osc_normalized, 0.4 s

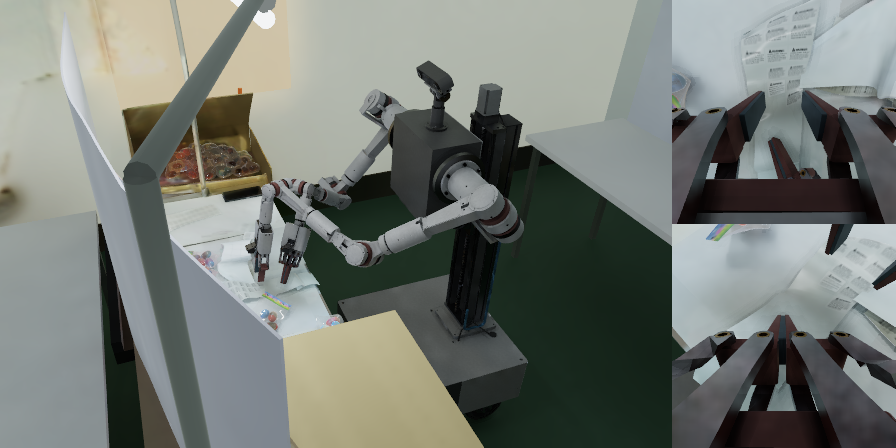R 553 -46 28, 42 40 -82, 69 -73 0, 0. L 634 -57 66, 16 -1 -99, -1 -100 1, 42. Base. Camera 903 1480 1320, -27 -78 -56, -94 33 0

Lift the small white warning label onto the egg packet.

[0.001, 0.004, -0.011, -0.007, 0.004, -0.001, 1.00, 0.014, 0.014, -0.057, 0.006, -0.009, 0.000, -0.08, 0.000, 0.000, 0.000]
